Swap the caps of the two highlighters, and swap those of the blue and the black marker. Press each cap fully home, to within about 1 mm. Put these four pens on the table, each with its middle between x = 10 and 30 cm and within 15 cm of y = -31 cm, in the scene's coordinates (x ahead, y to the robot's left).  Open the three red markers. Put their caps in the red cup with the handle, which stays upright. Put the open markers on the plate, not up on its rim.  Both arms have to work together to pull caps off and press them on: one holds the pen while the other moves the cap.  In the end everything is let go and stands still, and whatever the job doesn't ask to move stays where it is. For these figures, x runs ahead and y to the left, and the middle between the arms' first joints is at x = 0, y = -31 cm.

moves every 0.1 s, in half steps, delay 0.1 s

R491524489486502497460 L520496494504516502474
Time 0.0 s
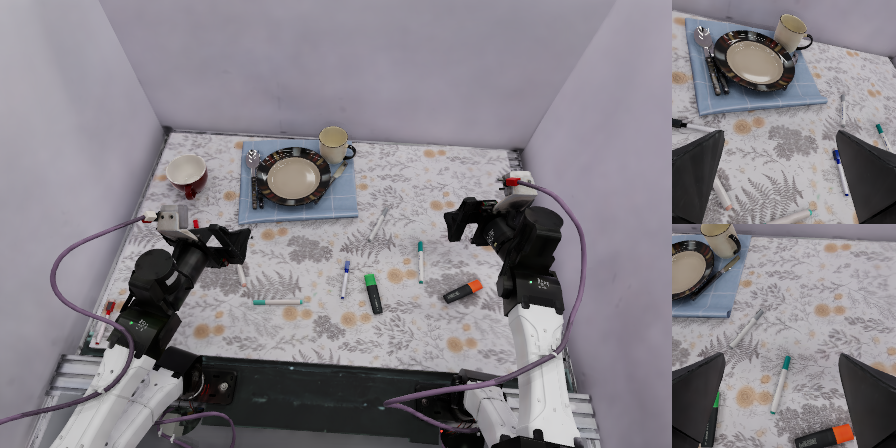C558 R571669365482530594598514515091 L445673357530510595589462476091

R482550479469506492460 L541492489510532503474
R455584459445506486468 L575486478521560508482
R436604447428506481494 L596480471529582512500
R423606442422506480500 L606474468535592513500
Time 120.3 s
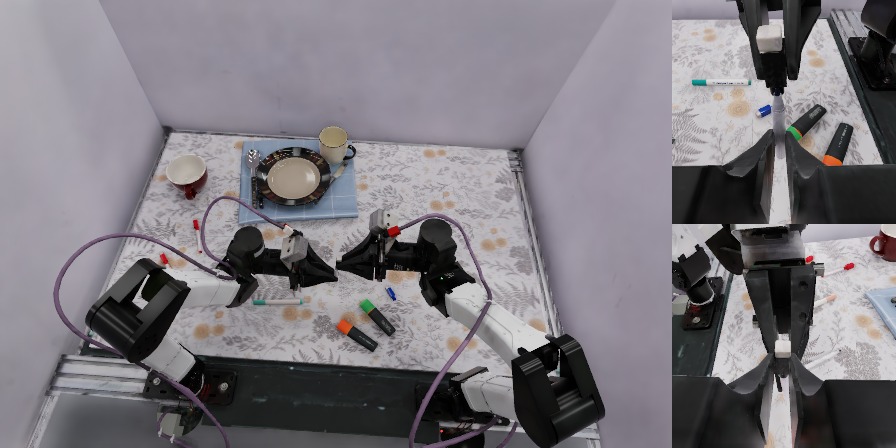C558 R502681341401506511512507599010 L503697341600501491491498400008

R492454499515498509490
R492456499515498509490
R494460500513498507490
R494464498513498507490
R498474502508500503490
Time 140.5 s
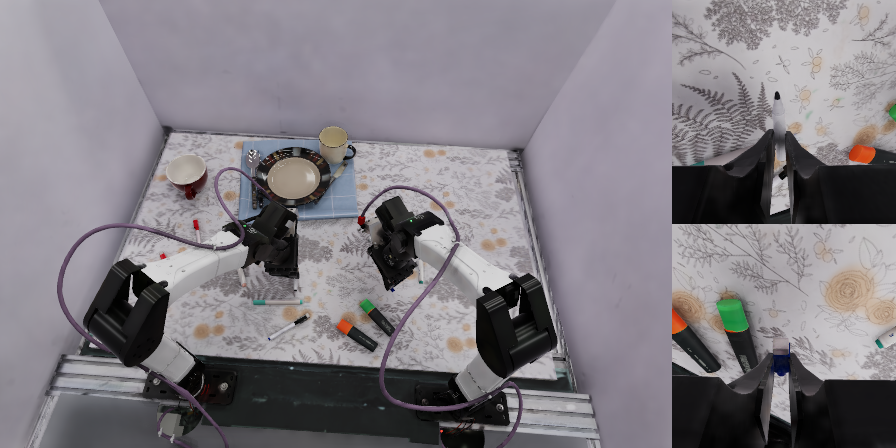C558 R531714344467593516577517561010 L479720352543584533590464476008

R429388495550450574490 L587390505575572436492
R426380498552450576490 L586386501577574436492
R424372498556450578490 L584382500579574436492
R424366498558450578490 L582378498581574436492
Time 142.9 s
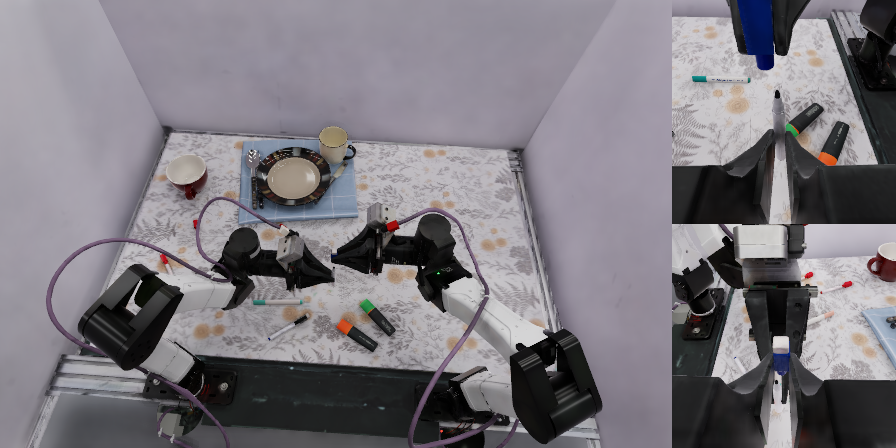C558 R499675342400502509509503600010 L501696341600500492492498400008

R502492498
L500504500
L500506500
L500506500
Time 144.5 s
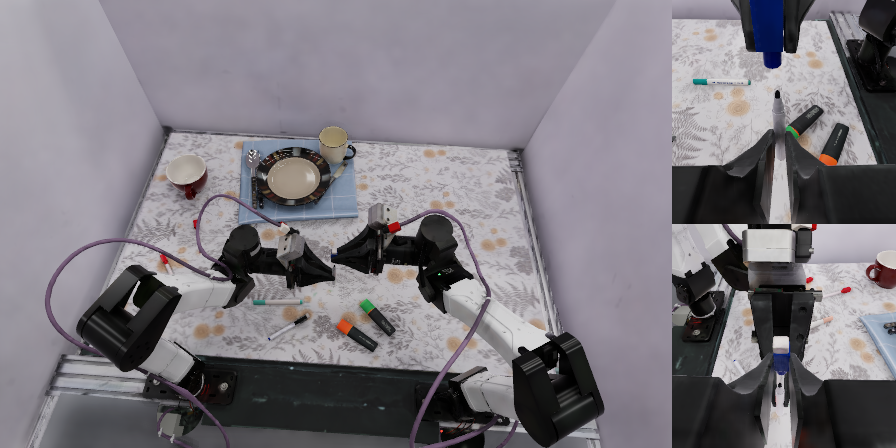C558 R499674342400501509509502600010 L501695341600501491491497400008

L498486504
L498488504
L498486504
L498486504
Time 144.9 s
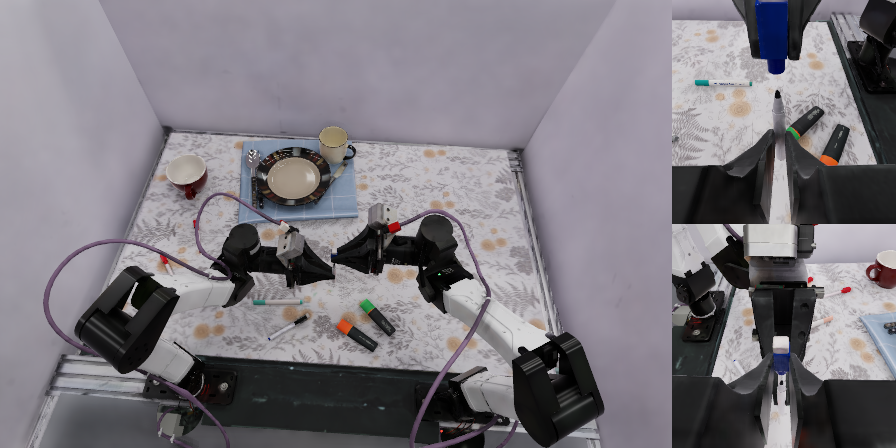C558 R499674342400501509509502600010 L501695341600501492492497400008

L500486502
L500490500
hold
hold
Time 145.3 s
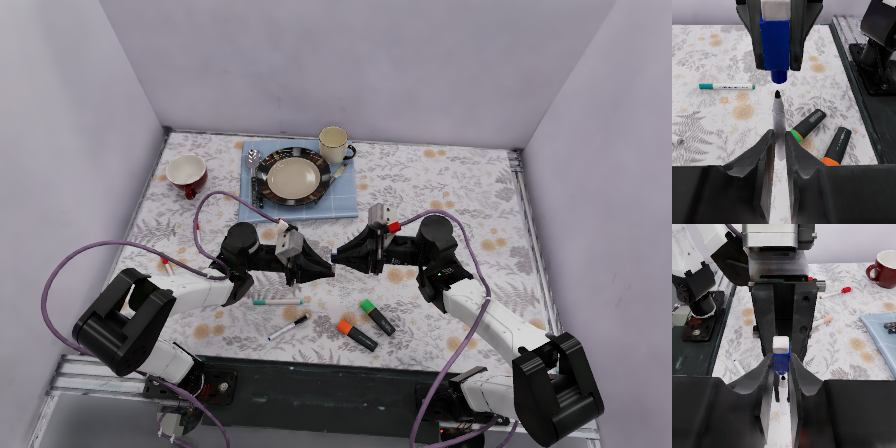C558 R499674341400501509509502600010 L501693341600500492492498400008

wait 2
L500494502504500498492
L502486502508500495492
L502478504514500493492
L502470504517500489492
L502470504515500491492
L502472502510500493492
L500476498498500500492
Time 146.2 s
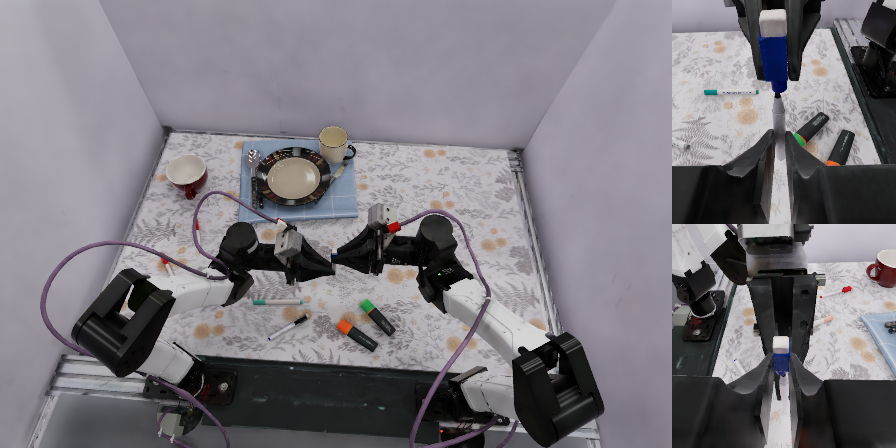C558 R499674342400501509509502600010 L501690342600498492492502400008

L498478496490500507492
L498488498488500507492
L498494500492500505492
hold
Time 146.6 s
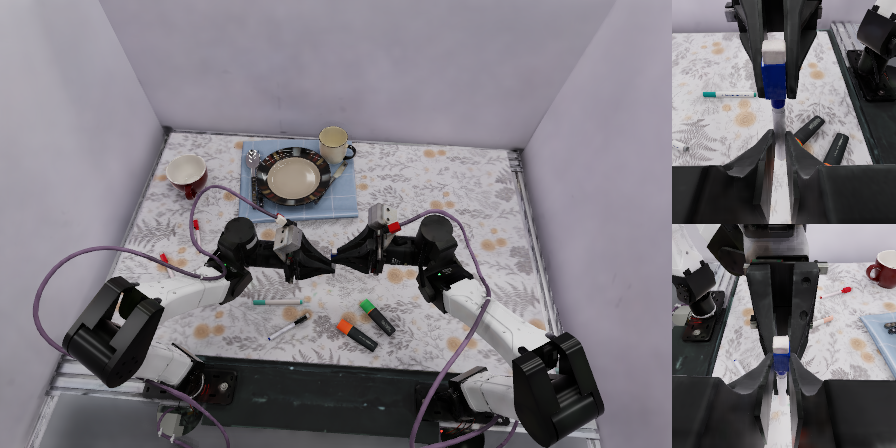C558 R499674341400501509509502600010 L501688341600500492492498400008

hold
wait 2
R500518498494500496490 L502488504504498498492
R502532496490500495490 L502476506510498493492
R503566492475500488490 L505444512523498486492
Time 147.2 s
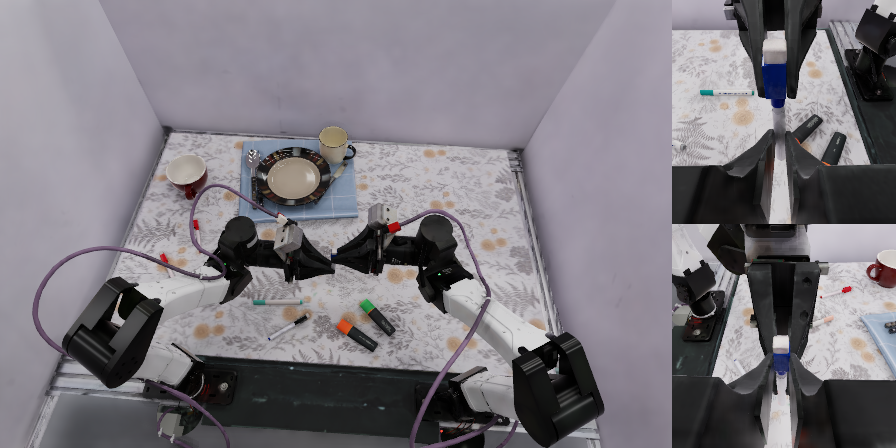C558 R499675341400501509509502600010 L501688341600501491491497400008

R505598490460500481490 L507412515536498477492
R505620488450498478490 L510390521546496470492
R507634483442498474490 L512372523555496464492
R507632483442498474490 L512370523555496464492
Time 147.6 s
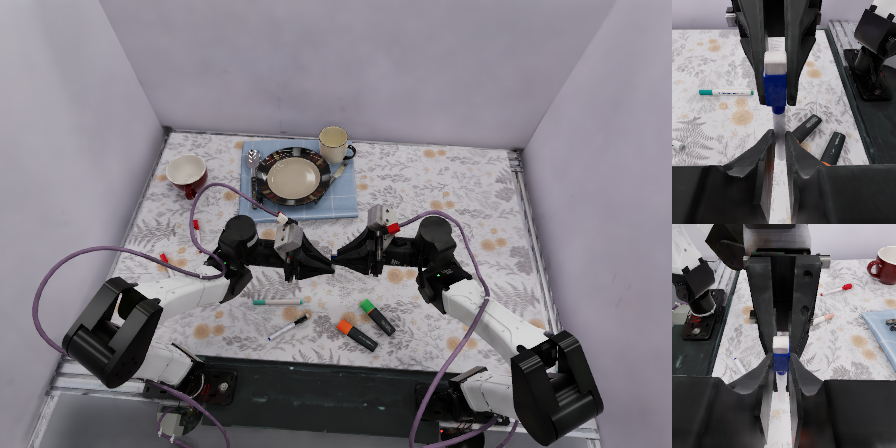C558 R499676342400501509509503600010 L501688341600501491491497400008

R508626479444498474490 L512372521555496464492
R507580481463498483490 L509408511540498475492
R505536486483498491490 L506446504523500484492
R503504490496498498490 L504476498512500493492
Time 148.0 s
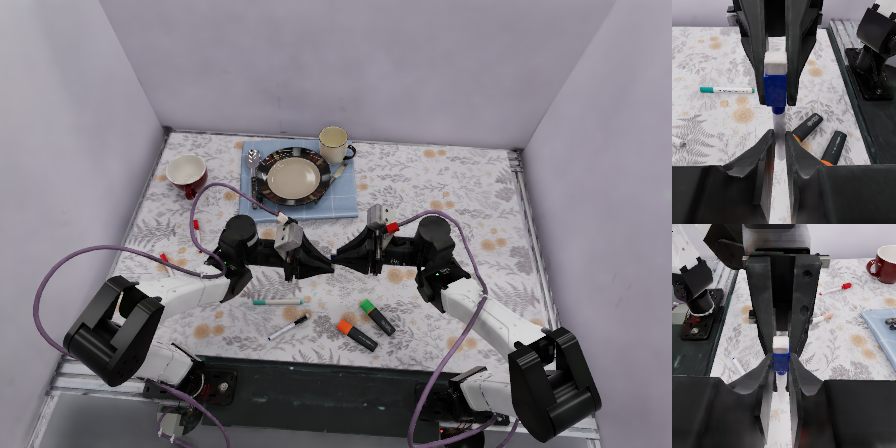C558 R499676342400502509509503600010 L501688342600501491491496400008

R502478496508500503490 L502506494498500502492
R502476496510500503490 L499508492
R500476496510500503490 L499512492496500502492
R502490496504498500490 L502500496500500500492
R502506496498498498490 L502490498506500496492
R502504496 L502490498506500496492
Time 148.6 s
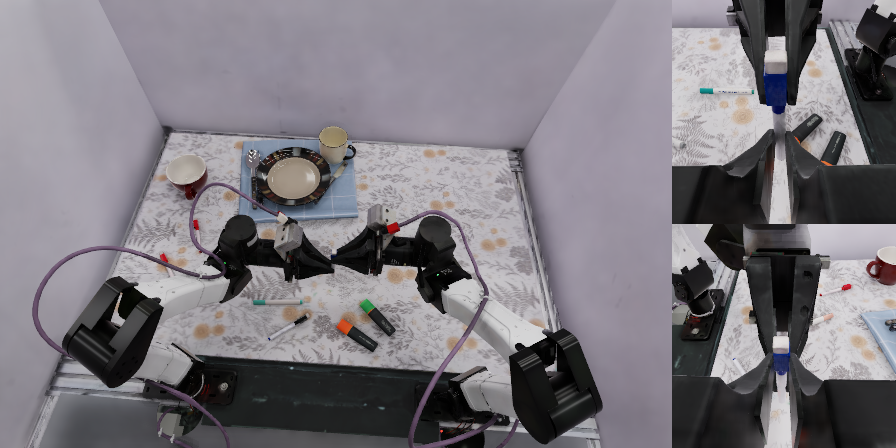C558 R499676342400501509509503600010 L501688341600501491491497400008

R502504494 L502490500506500496492
R502504494 L502490500506500498492
R500504494 L502490500506500498492
R500504494 L502490500506498498492
R502504494 L502490500506498496492
R502504496 L502490500506500496492
R502504496 L502490500506500498492
R500504496 L502490500506500498492
R500504496 L502492500
R500506496 L502492500
R500506498 L502494502
R500506498 L500494502
R500506500 L500494502
R500506498 L500494502
R500506498 L500494502
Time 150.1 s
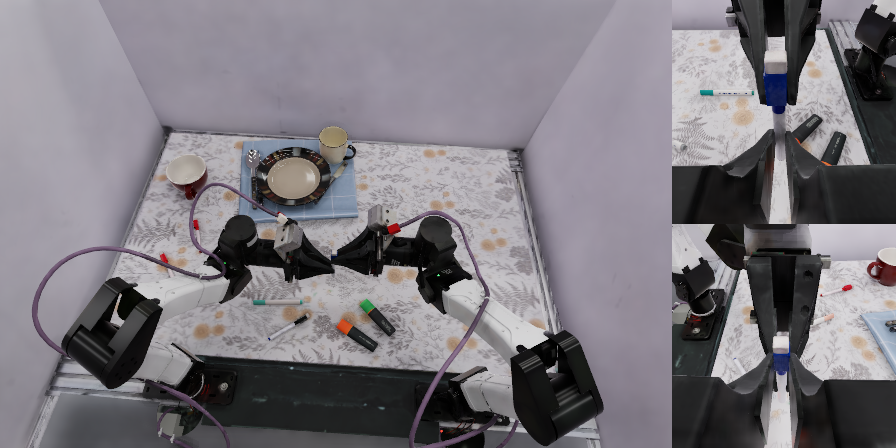C558 R499675341400501508508502600010 L501688341600501491491498400008

R500506498 L500494502
R500506500 L500494502
R500504500 L500494502
R500504500 L500494500
L500496502
L500496502
L500496502
L500496502
L500496500
L500496502
R500502500498500500522 L500496502
R500504500498500500522 L502496500
R502502500498500500520 L500496502
R502484506508504503500 L500518496492500505492
R536482501508504503500 L480534496483498511492
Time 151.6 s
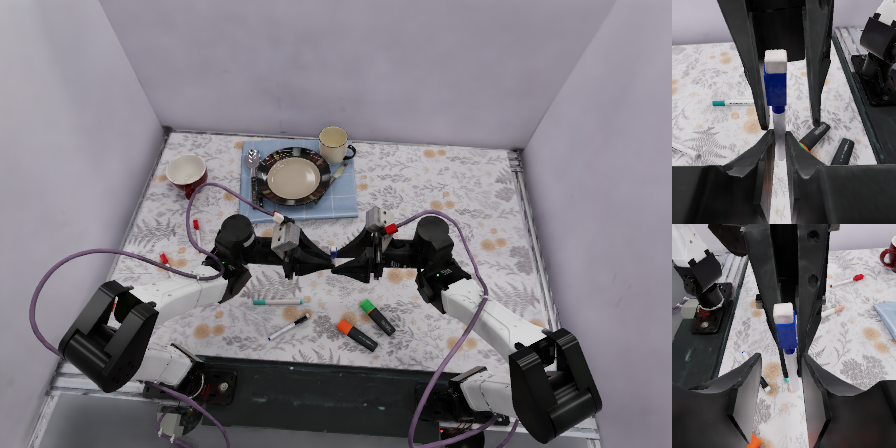C558 R499679340400504506506507600031 L501684342600498492493504400008

R568482495508502503500 L460544497477496518492
R576480496508502503500 L448572504459476537492
R560468497514502505500 L444606504440460555492
R528466494516500505500 L456628501429448568492
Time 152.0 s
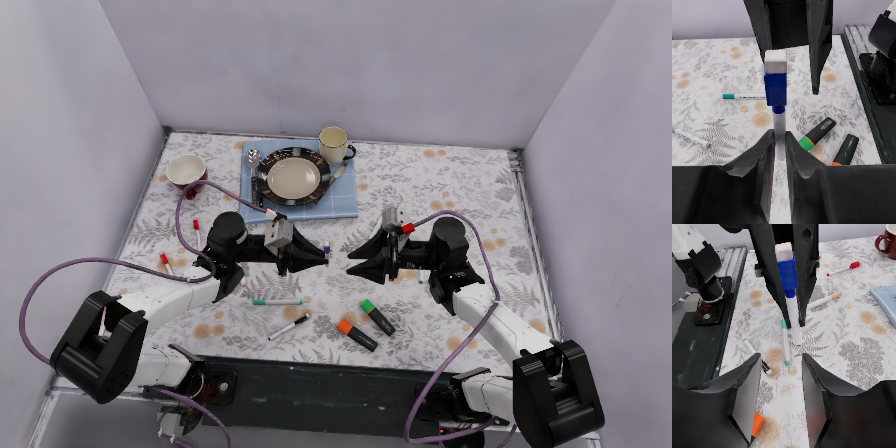C558 R509679341400505508509510599031 L496683344600503502502500400008

R512474495514500505500 L462634505425442572492
R506476500514502505500 L470634500425442574492
R504474506514504505500 L471632490423444574492
R505472508516504505500 L471628484423442574492
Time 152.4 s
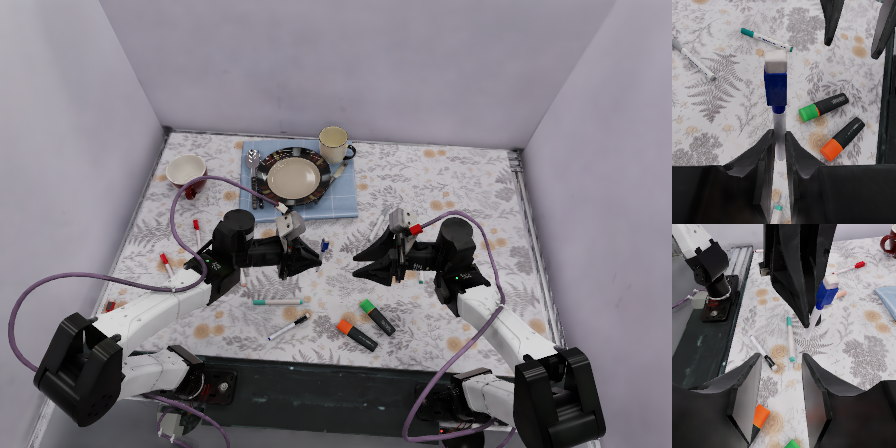C558 R510680339400505506506512599031 L494693348591532525532481407008

R503470508518504505500 L469624482421440572492
R503472508518504505500 L468626478421440572492
R501476508516504503500 L464624473423440572492
R501482508512504503500 L462618469425440572492
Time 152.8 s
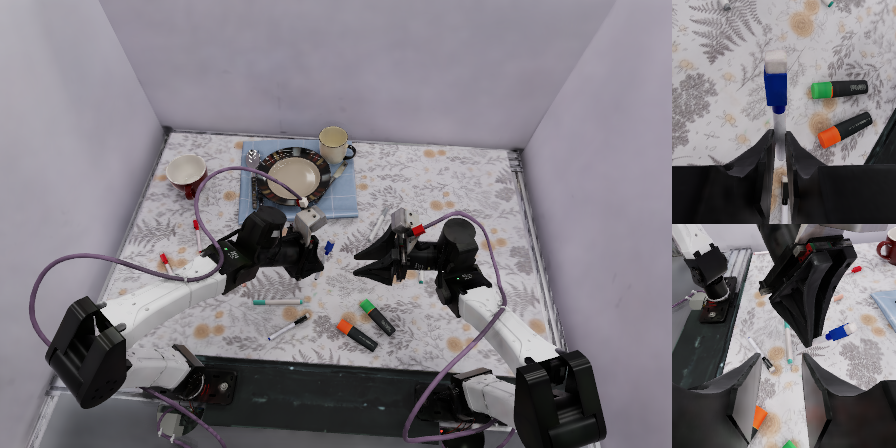C558 R510677339400503506507506600031 L494703350571562533561470426008

R501492508506504502500 L459610465427440572492
R500496506 L457604461427440572492
R500498506 L455600457427440574492
R500500504 L456596455429442574492
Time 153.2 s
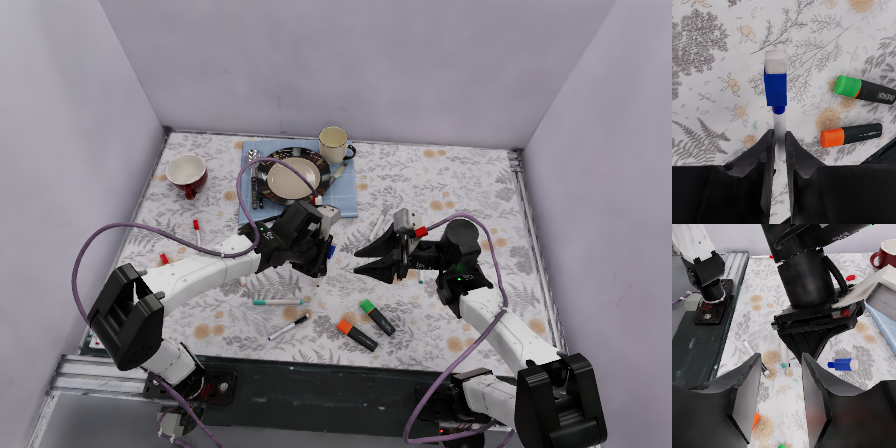C558 R510676339400502507507503600031 L496714351540588527586474456008

R500500504 L458592453433444573492
L460584455441450565492
L463576457448456556492
L456574453455468548492
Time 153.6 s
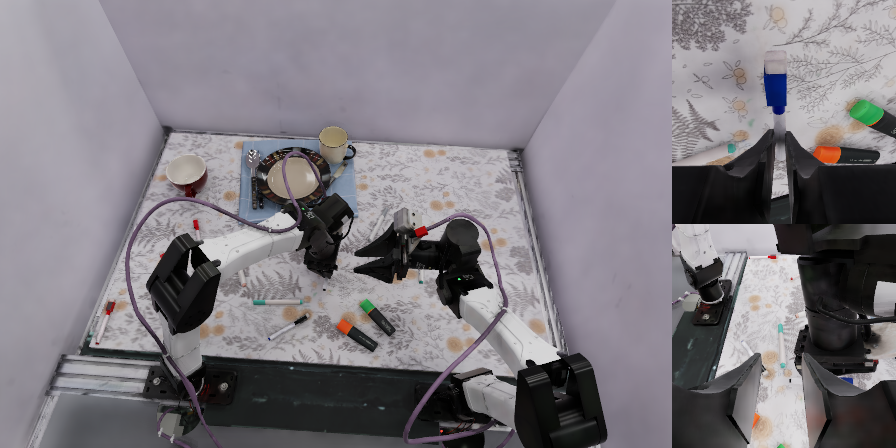C558 R511676340400502508508503600031 L497723353516598514597487480008

L456574451461476541492
L454568449469484534492
L456560451474490528492
L460544455478494524492
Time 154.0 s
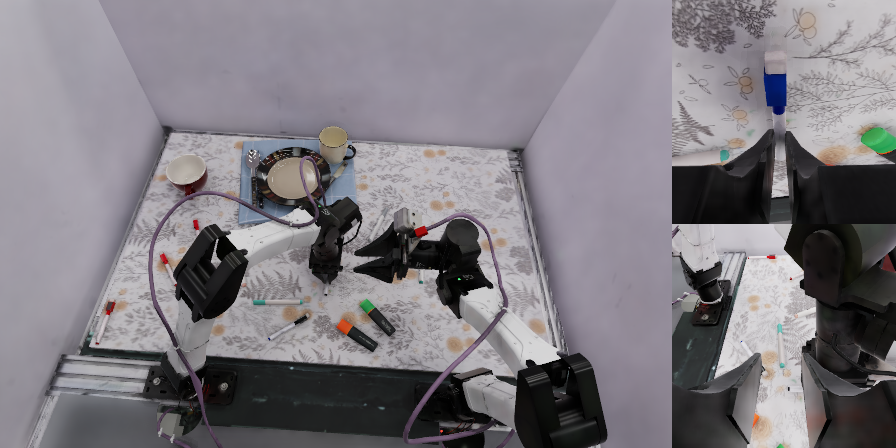C558 R511676340400502508508503600031 L496730352508599508599493487008

L460538455480496522492
L460538455480496522492
L460538455480496522492
L460538455479496520492
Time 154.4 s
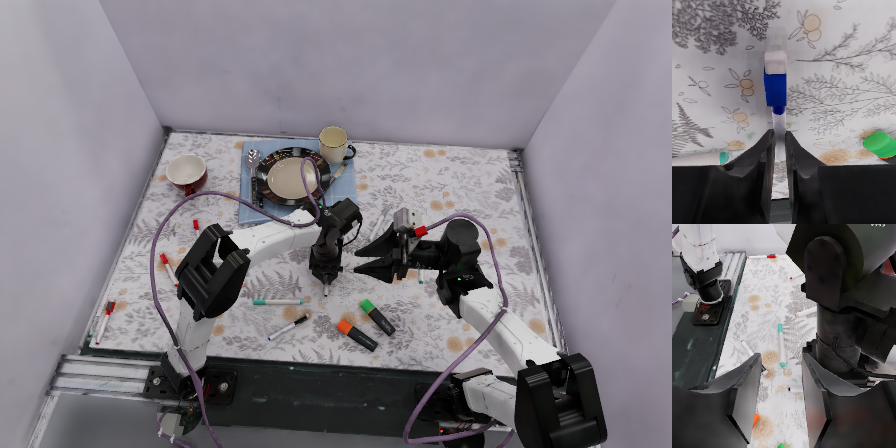C558 R511676340400502508508504600031 L496730352508599509599493488008

L460538455479496520492
L460538455480496522492
L463534457479496520492
L469522464483498515492
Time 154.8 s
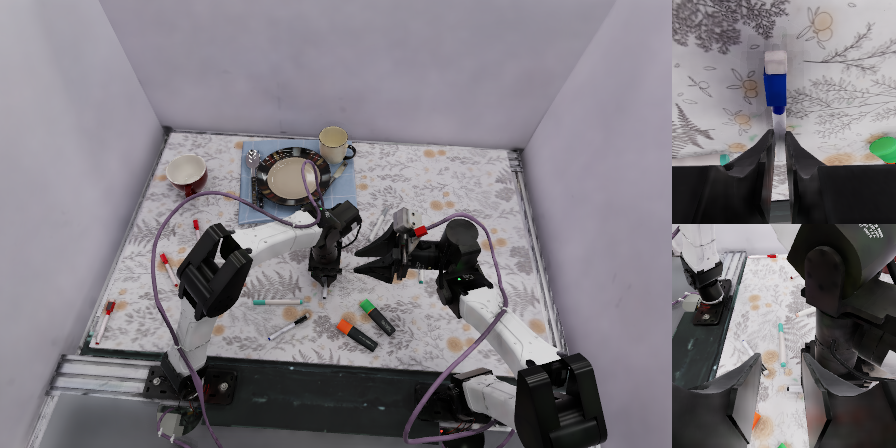C558 R511676340400502508508504600031 L494734350503600504599497490008

L478506472489500511492
L487498481492500507492
L489498485494502504492
L491498489
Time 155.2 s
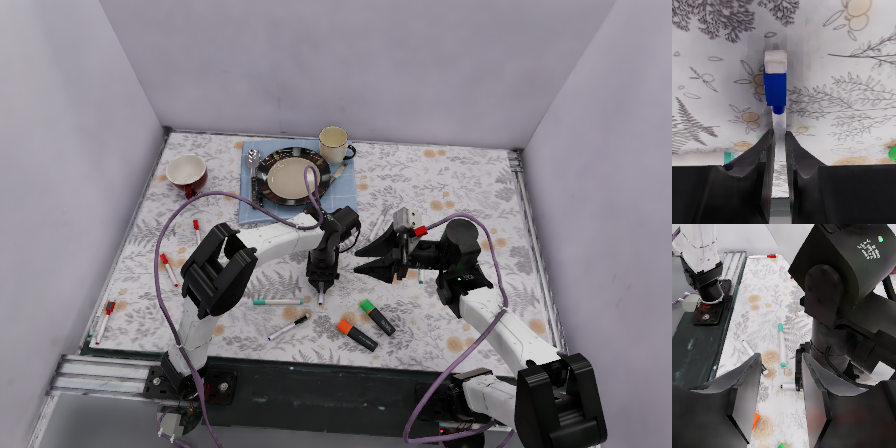C558 R511676340400502508508504600031 L492734347500600501600500490008

L496498496
hold
hold
L498498498500500500517
L498498500500500500518
